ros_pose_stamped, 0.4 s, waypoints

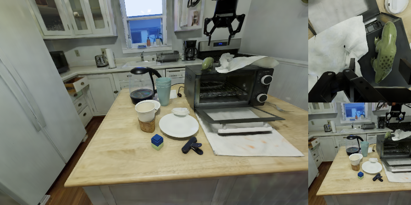R 645 -173 322, 3 2 -100, 90 44 3, 70. Camera 379 407 350, 71 -53 -46, -63 -77 -7
pose: {position: {x: 0.6454, y: -0.1727, z: 0.3216}, orientation: {x: 0.529, y: 0.848, z: 0.016, w: 0.007}}
gripper: {position: 0.0702}

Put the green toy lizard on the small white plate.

pose: {position: {x: 0.6908, y: -0.1792, z: 0.3208}, orientation: {x: 0.598, y: 0.801, z: 0.000, w: 0.002}}
gripper: {position: 0.0700}
